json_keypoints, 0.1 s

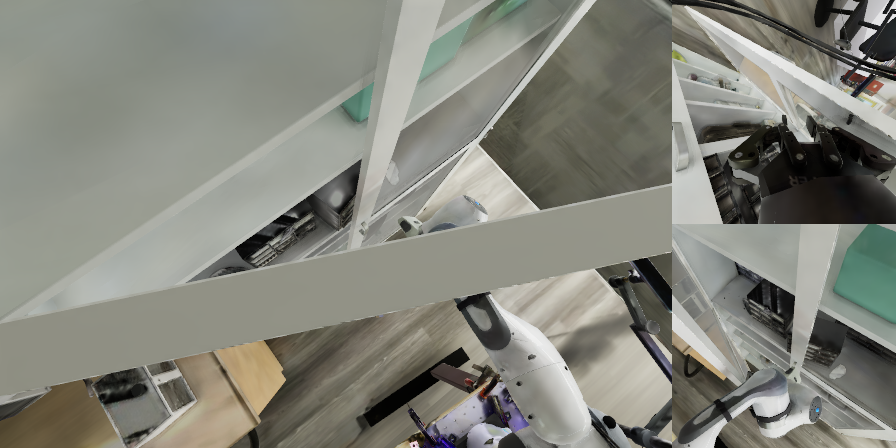R 623 57 112, -7 76 -65, -56 51 65, 39. Camera 608 194 1124, 21 -13 -97, -54 -84 0
{"arm": {"points": [631.2, -34.1, 189.7, 639.3, 41.5, 92.3, 606.2, 71.8, 131.1]}}

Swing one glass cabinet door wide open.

{"arm": {"points": [585.0, -21.3, 195.0, 591.2, 55.7, 98.5, 555.9, 84.1, 137.3]}}
